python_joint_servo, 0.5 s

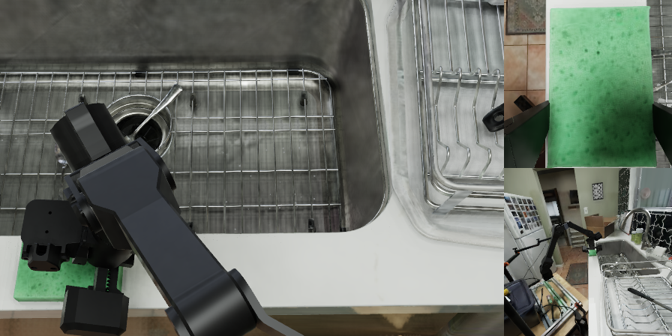R joints -14 123 89 -42 -21 -54, 454 -49 266, 29 30 -91, 68 -73 -1, 72. Camera 153 0 995, 31 -33 -89, -72 -69 0
arm.servo_j([-0.241, 2.150, 1.545, -0.733, -0.364, -0.948])
arm.gripper.move(0.072)

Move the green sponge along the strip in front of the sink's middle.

arm.servo_j([-0.240, 2.151, 1.543, -0.723, -0.362, -0.948])
arm.gripper.move(0.086)
